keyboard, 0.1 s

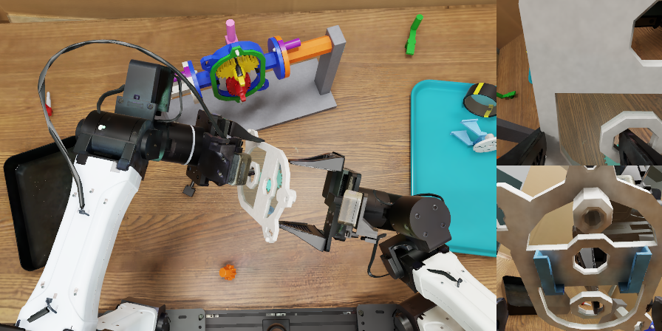R 44 596 162, -97 -20 13, 21 -43 88, 93. L -9 597 224, 87 50 4, -23 46 -86, 47. Camera 908, -2 94 33, 100 2 0

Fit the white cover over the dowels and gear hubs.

L> x13
